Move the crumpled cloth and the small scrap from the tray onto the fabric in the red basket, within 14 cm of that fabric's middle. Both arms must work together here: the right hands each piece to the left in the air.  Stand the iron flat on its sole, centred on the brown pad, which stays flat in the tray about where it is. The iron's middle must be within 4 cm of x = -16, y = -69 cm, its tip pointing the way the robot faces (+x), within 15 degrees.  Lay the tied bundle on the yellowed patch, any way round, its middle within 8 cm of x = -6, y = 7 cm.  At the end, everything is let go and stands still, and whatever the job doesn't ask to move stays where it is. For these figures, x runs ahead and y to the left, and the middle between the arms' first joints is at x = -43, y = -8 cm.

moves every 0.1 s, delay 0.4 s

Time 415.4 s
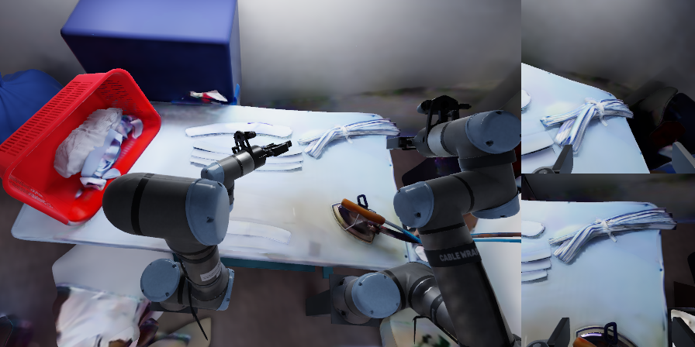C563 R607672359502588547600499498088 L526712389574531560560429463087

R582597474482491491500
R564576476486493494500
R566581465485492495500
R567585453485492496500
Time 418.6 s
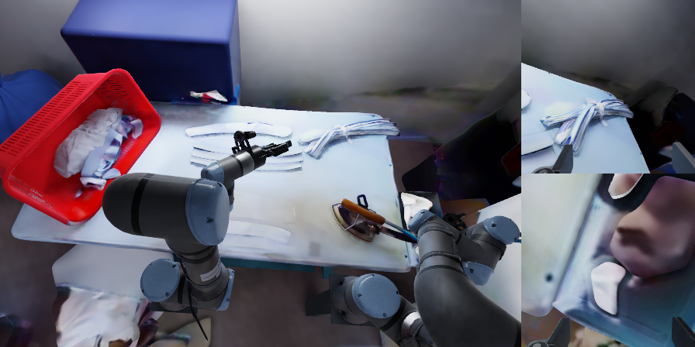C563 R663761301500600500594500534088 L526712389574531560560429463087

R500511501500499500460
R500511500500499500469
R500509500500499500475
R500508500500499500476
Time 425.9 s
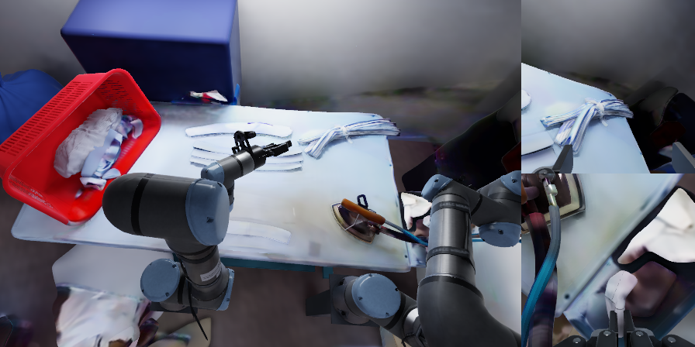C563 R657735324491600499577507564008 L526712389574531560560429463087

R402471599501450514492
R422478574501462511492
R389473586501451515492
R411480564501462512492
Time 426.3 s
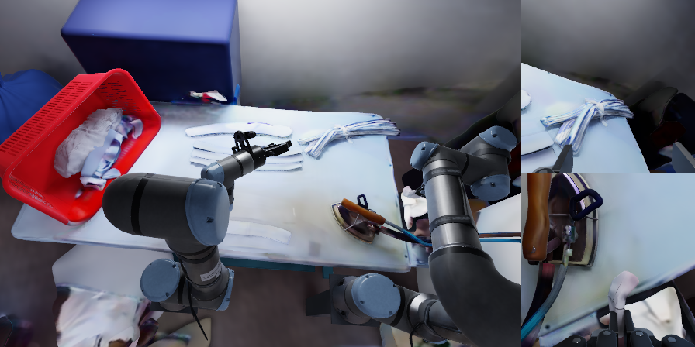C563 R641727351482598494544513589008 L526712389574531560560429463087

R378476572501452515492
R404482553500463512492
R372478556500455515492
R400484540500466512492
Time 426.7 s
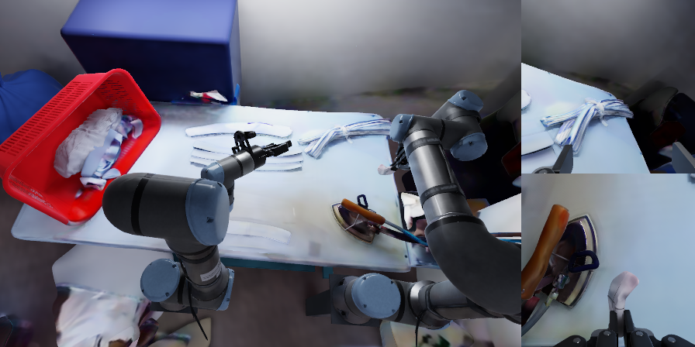C563 R620722372475596487507515599008 L526712389574531560560429463087

R371481539500458515492
R401486526500468511492
R378485523499462514492
R366485516499459515492
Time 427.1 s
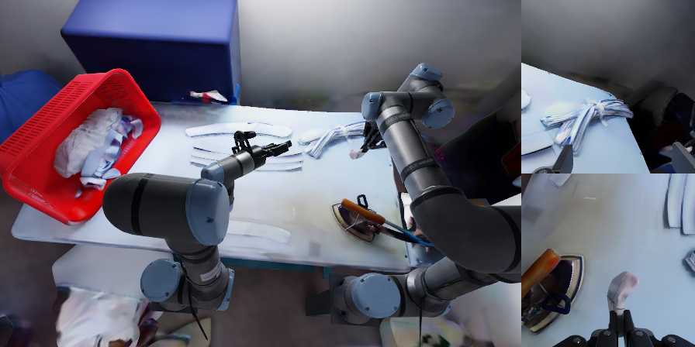C563 R593717386470593477471514595008 L526712389574531560560429463087

R390488510499467512492
R388489504498467512492
R401490498498472511492
R419492496498477509492
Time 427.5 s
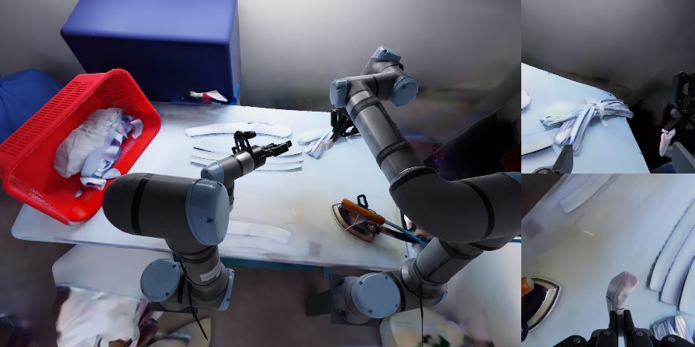C563 R566713394469589467442510581008 L526712389574531560560429463087

R443494496499484507492
R465496497500490504492
R481498499500495502492
R491499500
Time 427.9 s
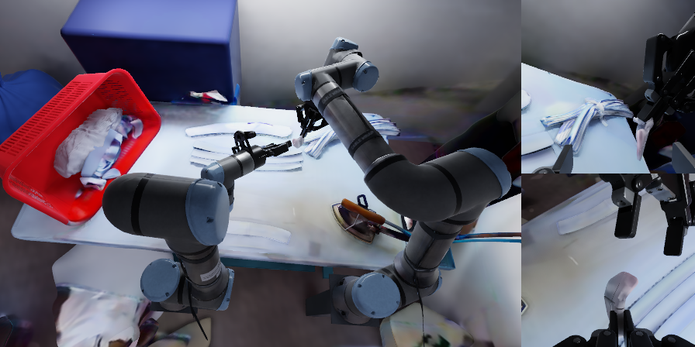C563 R539711395470585457421504562008 L526712389574531560560429463087

R496499500
R498499500
hold
hold
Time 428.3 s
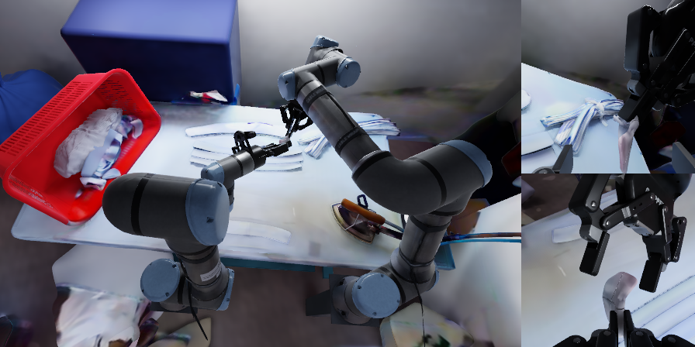C563 R528710394471584454415501553008 L526712389574531560560429463087

hold
hold
hold
hold
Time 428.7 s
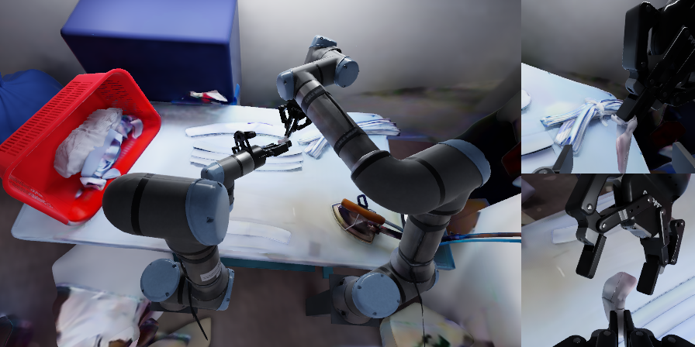C563 R527710394472584453415500553008 L526712389574531560560429463087

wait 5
L500500500500500500460
L500500500500500500460
L500500500500500500460
hold
L500500500500500500460
L500500500500500500460
L500500500500500500460
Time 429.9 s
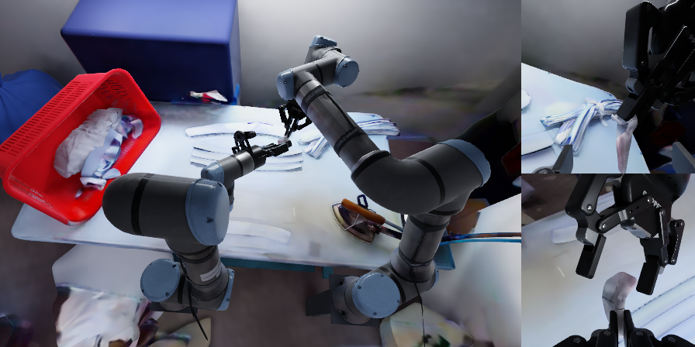C563 R527709394472584453415500553008 L526712389574531560560429463082

L500500500500500500460
L500500500500500500460
L500500500500500500470
L500500500500500500484
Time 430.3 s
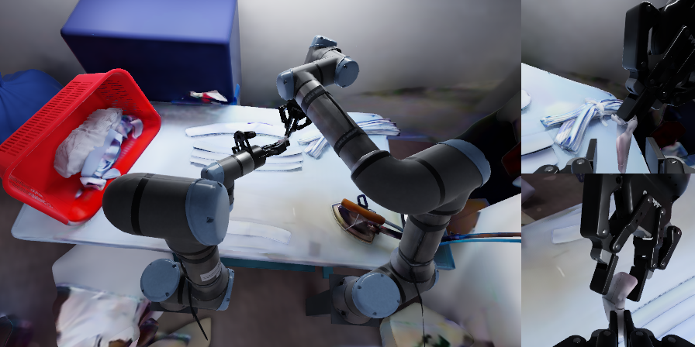C563 R527710394472584453415500553008 L526712389574531560560429463044

L500500500500500500490
L500500500500500500490
L500500500500500500490
hold
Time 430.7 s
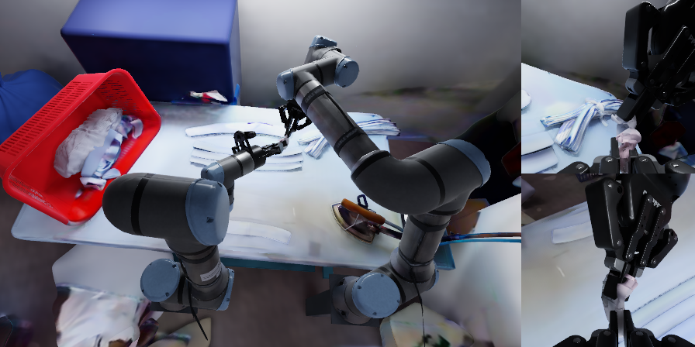C563 R528710394472584453415500553008 L526712389574531560560429463010

hold
hold
hold
hold
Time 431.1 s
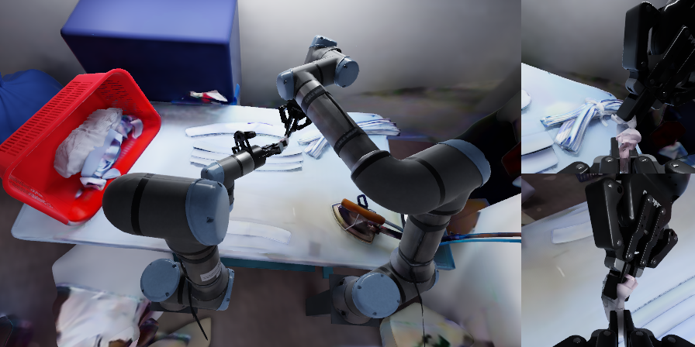C563 R528710394472584453415500553008 L526712389574531560560429463010

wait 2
R500500500500500500523
R500500500500500500523
R502495504500500500523
R504491507500500500523
R510478517500500500521
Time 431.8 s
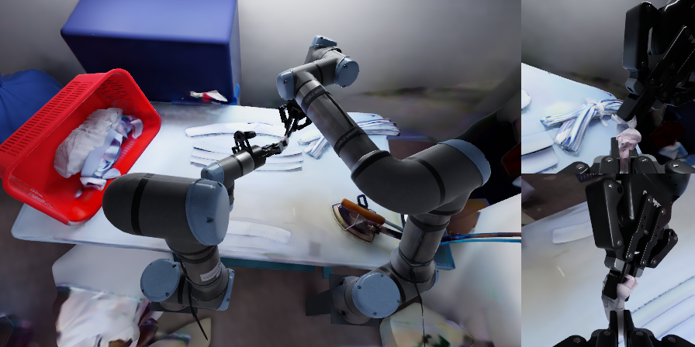C563 R528710394472584453415500553008 L526712389574531560560429463010

R516468526500500500505
R514473524
R511480518
R507489511
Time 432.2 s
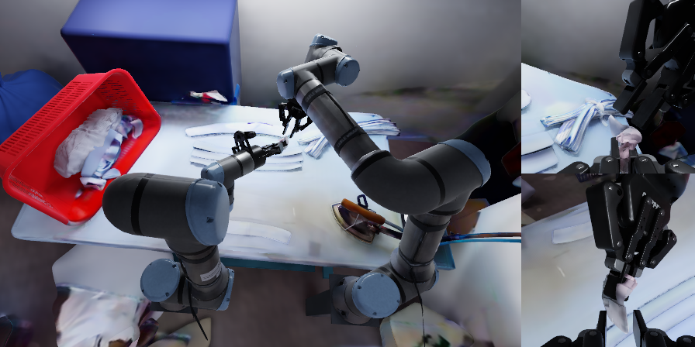C563 R528708395472584454415500553029 L526712389574531560560429463010

R504495506
R502498503
R501500502
hold
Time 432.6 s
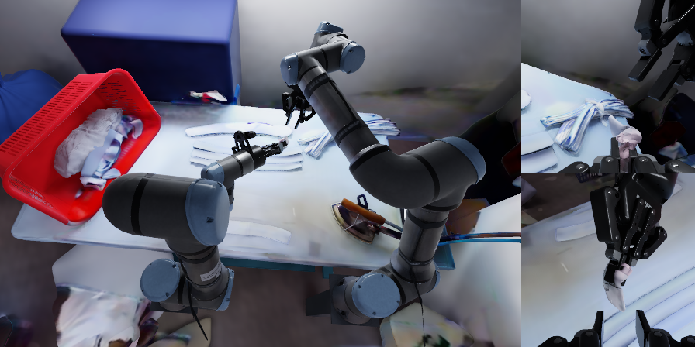C563 R531702400471584454415500553031 L526712389574531560560429463010

hold
hold
hold
hold
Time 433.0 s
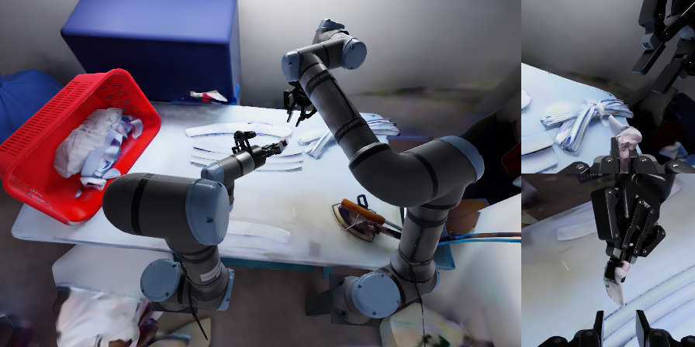C563 R532701401471584454415500553031 L526712389574531560560429463010

hold
L493501508501498501490
L471504532503491504490
L434509565506481507490
L386515601508468512490
L397513588507472511490
L419510566505478508490
L384513576506471511490
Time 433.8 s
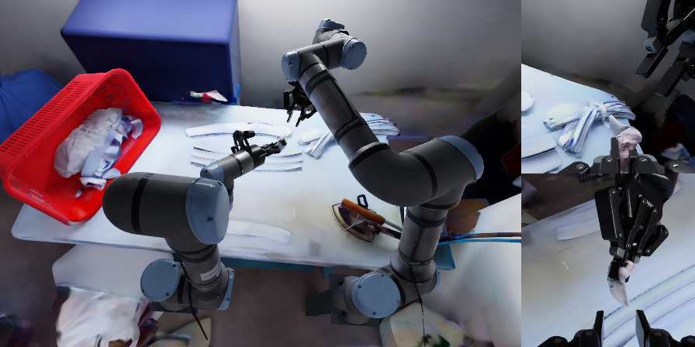C563 R532701401472584454415500553031 L523712391572531562561430464010

L408510557504478509490
L347516577506465514490
L374513559504472512490
L401510543503478509490
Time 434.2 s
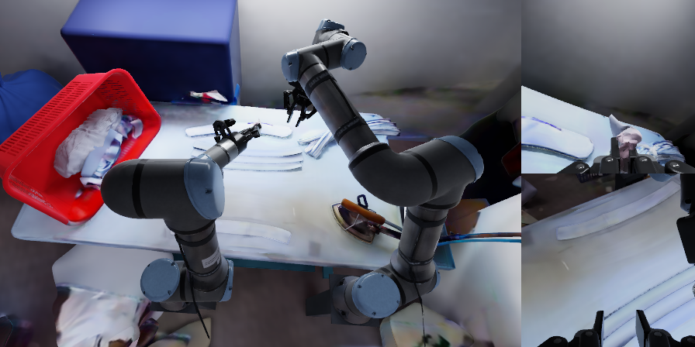C563 R532701401472584453415500553031 L500715412553532578574437476010

L351514546503468513490
L380511534502474511490
L311517534502460517490
L347514523501468513490
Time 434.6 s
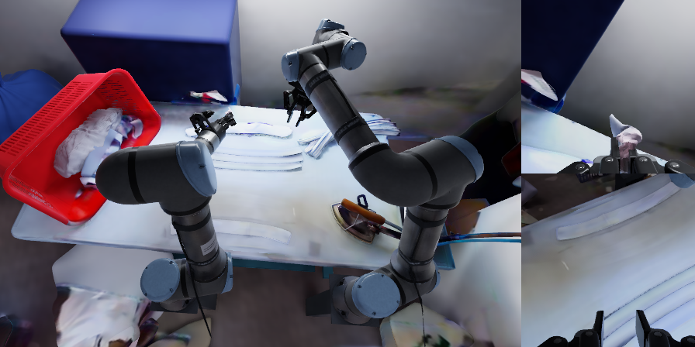C563 R532701401472584454415500553031 L471719428530533589583445492010

L382510514501476510490
L337514501500467514490
L372511497500474511490
L397509496499479509490
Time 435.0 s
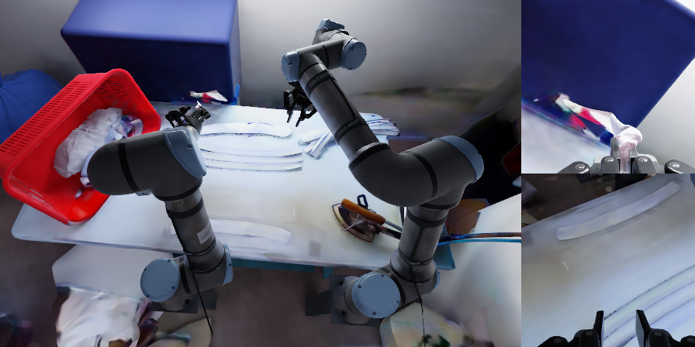C563 R532701401472584454415500553031 L438722437504533594588454512010

L352513478498469512490
L382510480498475509490
L332515456496464513490
L368512461497472511490
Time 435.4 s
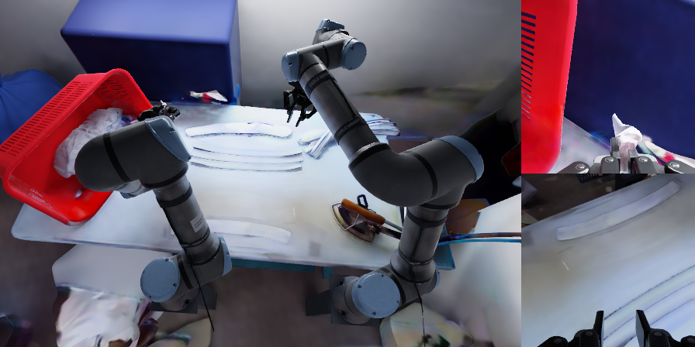C563 R532701401472584454415500553031 L404725439478532592587463534010

L401509468497479508490
L381511450496473510490
L367513433495469510490
L387512440495473509490
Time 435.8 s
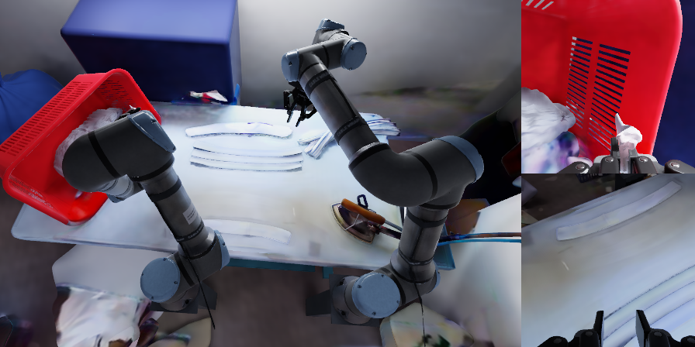C563 R532701401472584454415500553031 L372727434454530584579471554010

L390512434495473508490
L416509445496479506490
L441506460497485504490
L464504474498491503490
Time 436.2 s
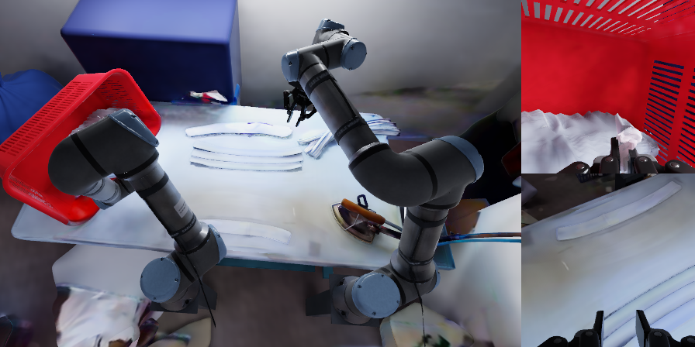C563 R532701401472584454415500553031 L343730422435528570567479571010

L480502486499495502490
L490501493
L495501497
L498500499
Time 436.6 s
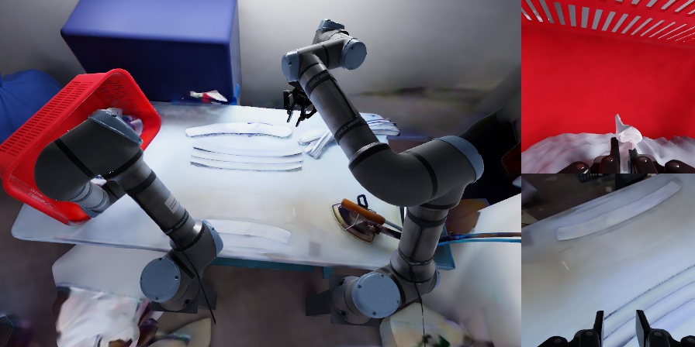C563 R532701401472584454415500553031 L321733409421527556554485583010

hold
hold
hold
hold
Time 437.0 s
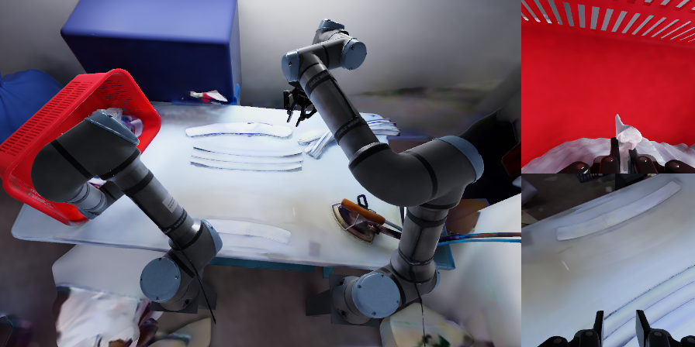C563 R532701401472584454415500553031 L318733406419526553551486585010

L501500500500500500540
L501500500500500500540
L501500500500500500540
L501500501500500500540
L501500501500500500540
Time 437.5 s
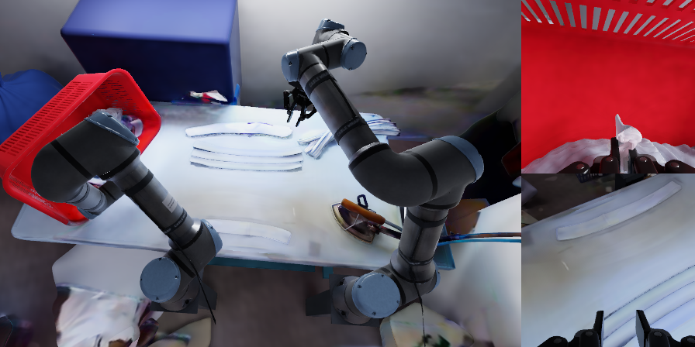C563 R532701401472584454415500553031 L317733406419526553551487585010

L500500500500500500540
L500500500500500500540
L500500500500500500537
L500500500500500500534
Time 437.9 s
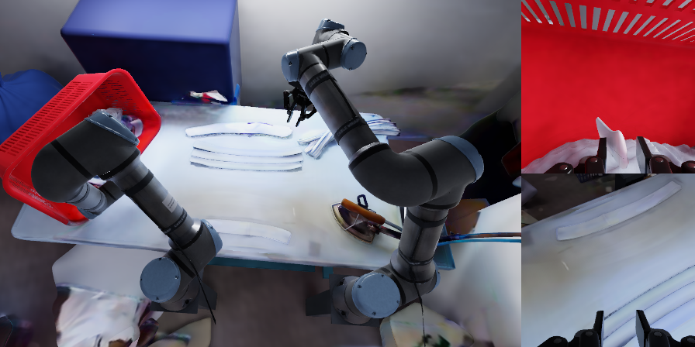C563 R532701401472584454415500553031 L317733406419526553551487585037

L500500500500500500524
L500500500500500500509
hold
hold
